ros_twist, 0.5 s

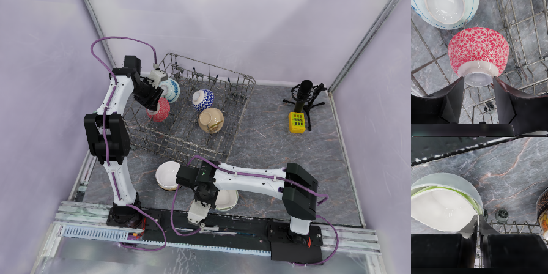R 114 25 77, 0 -1 -100, 22 97 -1, 3. L 451 306 142, 38 -31 -87, -62 -78 0, 48. Camera -161 27 940, 51 4 -86, 9 -100 1

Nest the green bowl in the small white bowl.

right_twist: {linear: {x: -0.001, y: -0.001, z: 0.025}, angular: {x: -0.01, y: 0.00, z: 0.00}}
right_gripper: {position: 0.000}
left_twist: {linear: {x: 0.000, y: 0.000, z: 0.000}, angular: {x: 0.00, y: 0.00, z: 0.00}}
left_gripper: {position: 0.004}
